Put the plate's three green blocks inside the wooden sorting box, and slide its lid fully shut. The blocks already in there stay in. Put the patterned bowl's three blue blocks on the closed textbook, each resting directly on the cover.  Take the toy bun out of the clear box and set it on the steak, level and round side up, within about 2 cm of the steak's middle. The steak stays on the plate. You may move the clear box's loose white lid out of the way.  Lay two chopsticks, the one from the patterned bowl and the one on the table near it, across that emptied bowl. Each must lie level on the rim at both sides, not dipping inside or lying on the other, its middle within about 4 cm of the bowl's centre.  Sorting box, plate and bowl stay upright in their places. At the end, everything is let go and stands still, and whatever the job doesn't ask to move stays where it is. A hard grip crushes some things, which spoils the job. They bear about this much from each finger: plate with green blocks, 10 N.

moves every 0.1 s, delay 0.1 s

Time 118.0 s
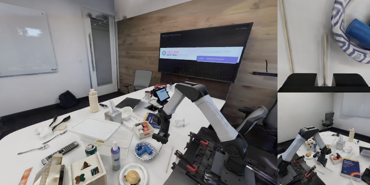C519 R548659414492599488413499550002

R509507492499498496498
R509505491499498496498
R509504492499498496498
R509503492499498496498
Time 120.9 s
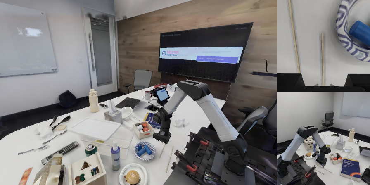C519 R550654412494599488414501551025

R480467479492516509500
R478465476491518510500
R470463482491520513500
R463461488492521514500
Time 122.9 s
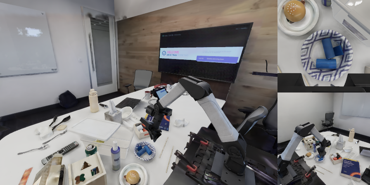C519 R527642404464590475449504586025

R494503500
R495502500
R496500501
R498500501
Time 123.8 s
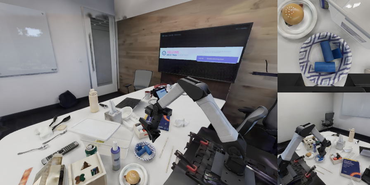C519 R525643405462589475450503587032

R502523477501500495535
R506527474501501493514
R501523487502502495500
R499517497502502496500
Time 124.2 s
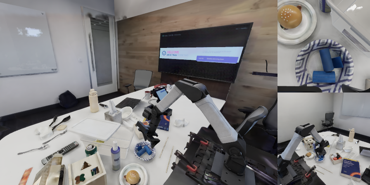C519 R520648401461589478448499585074

R501512501502502497500
R500512503502502498500
R498511503502501498500
R499512501
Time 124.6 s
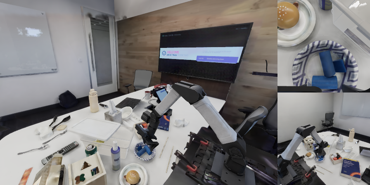C519 R518652400461590479449499586074

R501509501
R502508501
R501507503
R501508503
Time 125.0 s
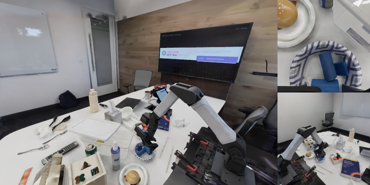C519 R518655399462590478449499586074

R502509502
R502509502
R502506502
R502503502
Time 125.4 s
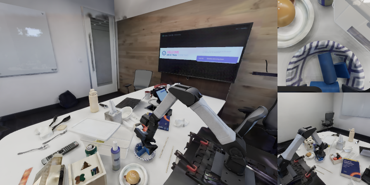C519 R518658399462590478449500586074

R502501502
R502501503
R502501503
R502500502
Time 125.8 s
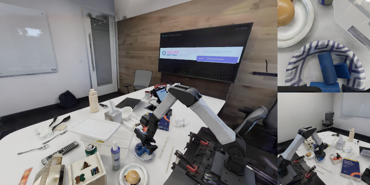C519 R518659399462590479449499586074

hold
hold
hold
hold
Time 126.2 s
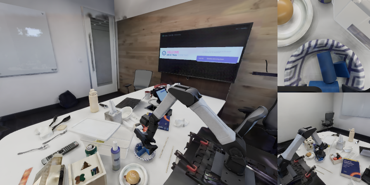C519 R518659400463591480449499586074

R500500500500500501460
R500500500500500501460
R501500499500500500460
R501500499500500500460
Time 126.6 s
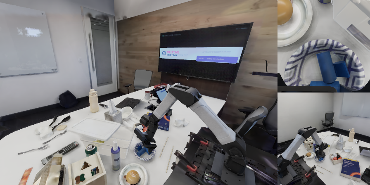C519 R518659400463591480450498586056

R501500499500500500460
R501500499500500500460
R498489502501500502490
R494478505503500503490
R494473504502500503490
R495469504502500503490
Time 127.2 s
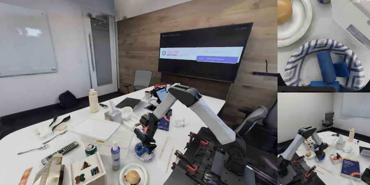C519 R517658400463591480450498586056

R500468500
R505470496500500500490
R514473500498503499490
R520475508497506500490
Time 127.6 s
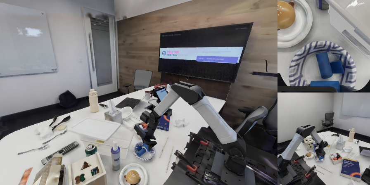C519 R518652400462591481450497586056

R516468523499508503490
R511460536501510507490
R510457541501511509490
R510456540501511509490
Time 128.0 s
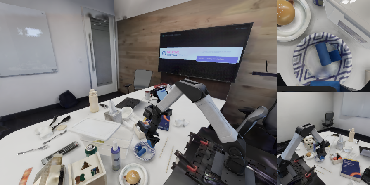C519 R523647405461591482456499590056

R511457540500512510490
R512458540500512510490
R513460541500513510490
R513460541500514511490
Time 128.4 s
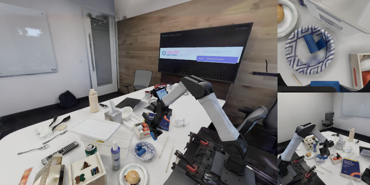C519 R529640416455588486468499595056

R514471540498514510490
R515481538496515509490
R514484540497515509490
R515489539496515508490
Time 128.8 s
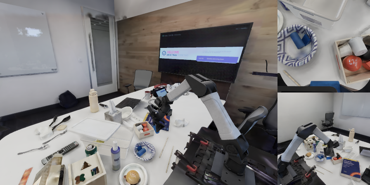C519 R535635428447585493483498599056

R515496538496515508490
R516500538496515508490
R515502539496515508490
R513502541497515509490
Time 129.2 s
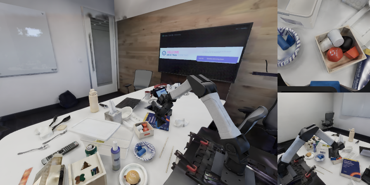C519 R540634440441581500499499600056

R511503542498515509490
R511505541498514509490
R511507541498514508490
R512508540498513508490
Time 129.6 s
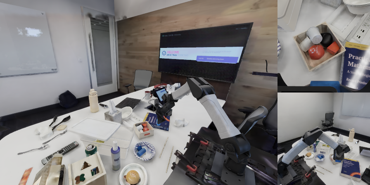C519 R543637453436577510514499599056

R512509541498513507490
R512509541498512507490
R509505529499508506490
R508505525499506505490
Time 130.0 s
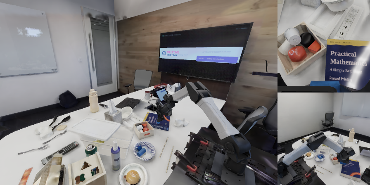C519 R546641466434573518526500596056

R506504524499504505490
R505505525499504504490
R507507520498503503490
R507507516498502502490
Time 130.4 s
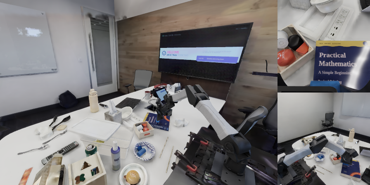C519 R547643473433571521530500595056

R506506513
R506504512
R506502509
R505503507
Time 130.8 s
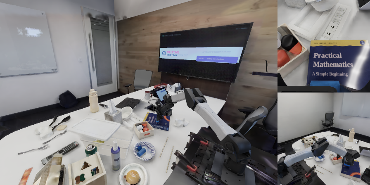C519 R547645477433572521531501595056

R505505505
R504507505498500502490
R503508504
R504506503
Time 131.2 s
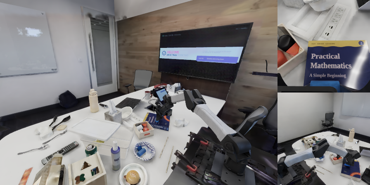C519 R546647478433571521531501595056

R505503502
R504500502
R505500501
R505501501
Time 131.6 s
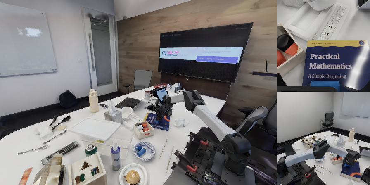C519 R546648479433571521531501595056

R505501500
R505501501
R504500501
R503500501
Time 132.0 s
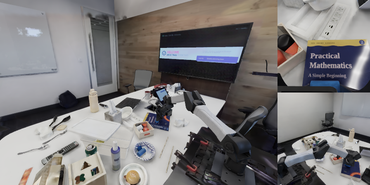C519 R547648479432571520531502595056

hold
hold
hold
hold
R499500500500499500519
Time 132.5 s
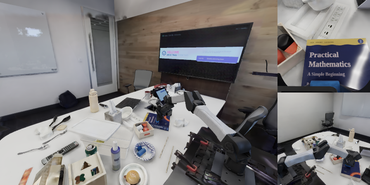C519 R547648479432570520531503595056

R499500500500499500519
R499500500501499500518
hold
hold
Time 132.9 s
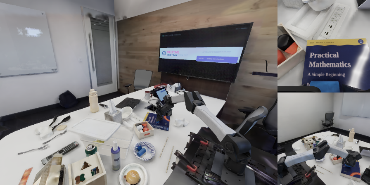C519 R547648479432570520531503595075

hold
hold
R499486502502500500500
R499472505503500501500
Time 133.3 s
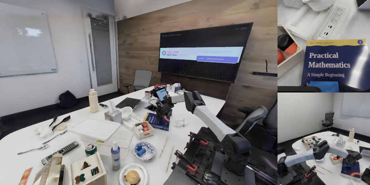C519 R547648479432570520531502595074

R499466506503500501500
R498461506504500501500
R499457506504502501500
R499454505503503500500
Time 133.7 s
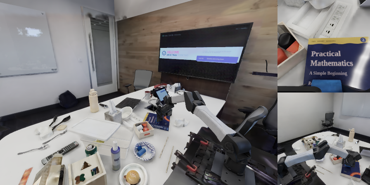C519 R547648478432571519531504595074

R494453499502505499500
R490456493500507499500
R489458485499511498500
R486458479500513498500
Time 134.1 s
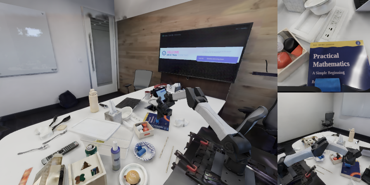C519 R548640477433571521534504594074

R484459471499516497500
R485461467498519497500
R486465465498522497500
R488470464497524497500
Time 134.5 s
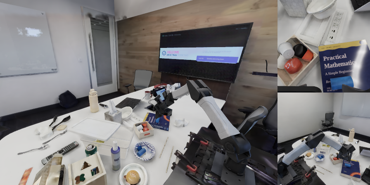C519 R543633467438573529546504589074

R490474464496526497500
R491476464496528497500
R491476465497529498500
R490475465498530498500
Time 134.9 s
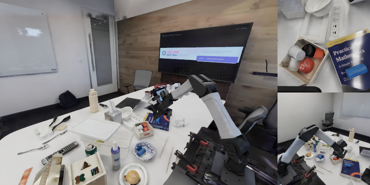C519 R539629453448577537563505577074

R490476466498530499500
R490477467499531499500
R491479467499532500500
R491480467499532500500
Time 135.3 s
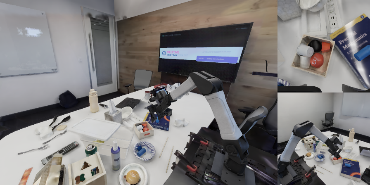C519 R535627440461581544580506560074

R491481467499533501500
R491482466499533501500
R491484465499533502500
R491485466500533502500
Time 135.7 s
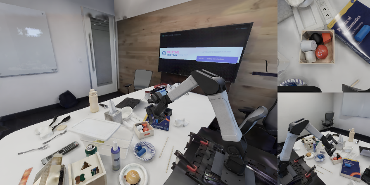C519 R531625427477584549593505536074

R485481470501533505500
R478475476503533508500
R479482476503532507500
R479489478504530506500
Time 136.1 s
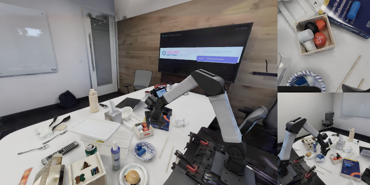C519 R528626414493587548599502510074

R481490487504525506500
R480494484504525506500
R480498479503526506500
R478501471502527505500
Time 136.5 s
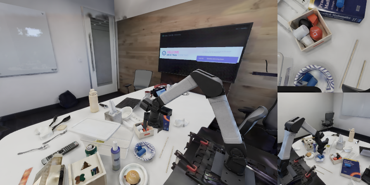C519 R525626406504587548599503487074

R475502469502527506500
R473502471503527508500
R472502472504527509500
R473504472503526508500
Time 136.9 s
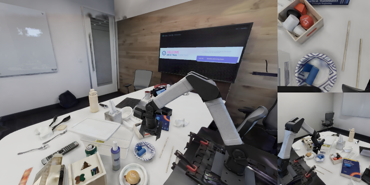C519 R520629393515588544594502465074

R471506472503525508500
R470510476504524508500
R470513479503523508500
R477509487503518507500
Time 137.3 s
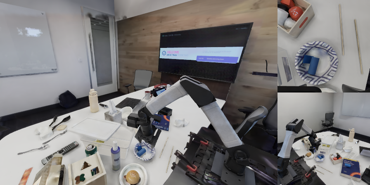C519 R514633383521588542584505446074

R480509499502515507500
R483509507502512506500
R483510510501510505500
R487509509501508503500
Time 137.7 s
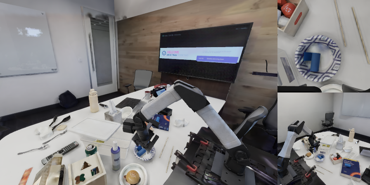C519 R509638382523589540577509436074

R489507509501506503500
R490504511501505503500
R491503511501504502500
R492502511501503502500
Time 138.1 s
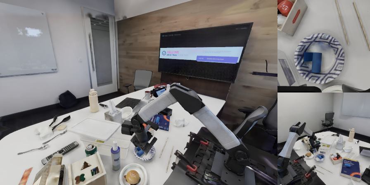C519 R507641383524589539574509434074

R491503510501503502500
R492503510501502502500
R493501508
R494499507
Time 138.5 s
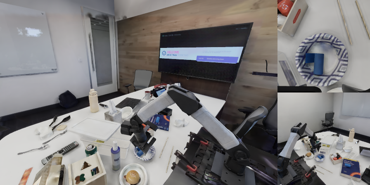C519 R506643385525589539573509433074

R493497506
R493497506
R493497506
R493497506
R495498505
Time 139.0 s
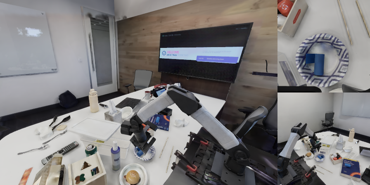C519 R506643385525589539573509432074

R497499503
hold
hold
hold
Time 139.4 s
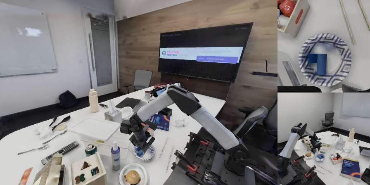C519 R505643386524589539573511432074

hold
R507509502498501499472
R515517503496502499472
R515522506495503500486
R518524504494502499508
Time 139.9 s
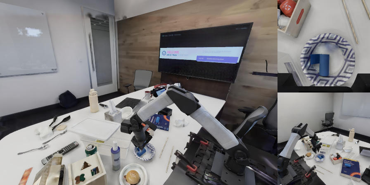C519 R504645389522589539571513430044

R517525500495500498500
R517524497495499497500
R517524496496498496500
R517524496496498496500
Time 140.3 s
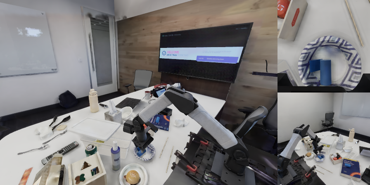C519 R505650392520591537568514428046

R517524496496498495500
R516523496496498495500
R514519495497498496500
R508513496498498498500
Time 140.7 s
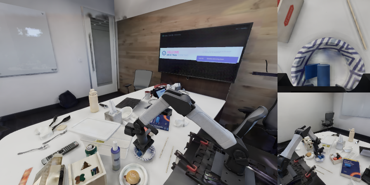C519 R507656393521591536569512428046

R504508497
R503507498498499499500
R501507499
R497505501499499501500
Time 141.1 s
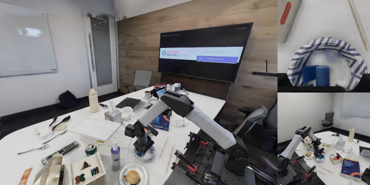C519 R508659393522591535569511429046

R494502502
R496501501
R498501499
R500501498
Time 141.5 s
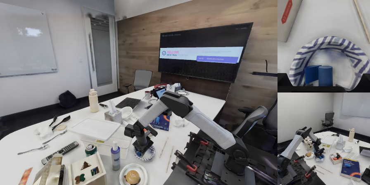C519 R506659394520591536569513429046

R501501498
R501501498
R501501498
R501501498
hold
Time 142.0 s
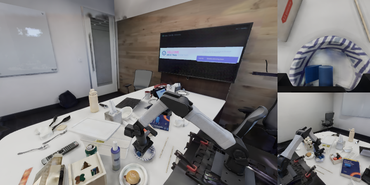C519 R506660394520591535569512429046

hold
hold
R501500500501500500460
R501500500501500500460
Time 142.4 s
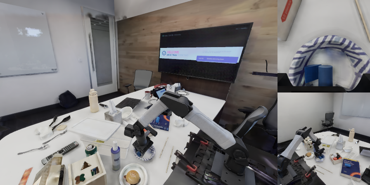C519 R506660394520592535570512429039

R501500500501500500469
R502500499500500500475
R502500499500500500475
R502500499500500499475
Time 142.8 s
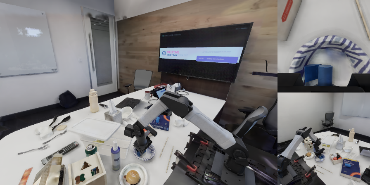C519 R506660394520592535570512429026

R498488501501500501490
R493476503502500503490
R494472503502500503490
R495467503502500503490
R501466503
R508468504501500501490
R517472507
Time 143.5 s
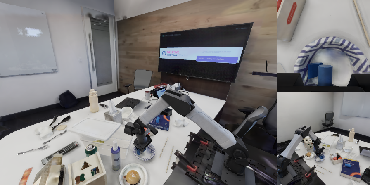C519 R506655394519592536569513429026

R522475511500500499490
R525472515
R521469520501498500490
R520465524501496502490
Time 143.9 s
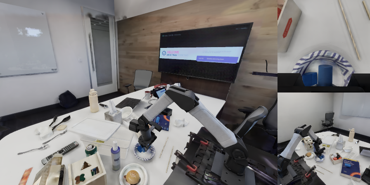C519 R515652397523592533569509428026

R520464527501494502490
R522466528500492502490
R522469527499491501490
R523473526499489501490
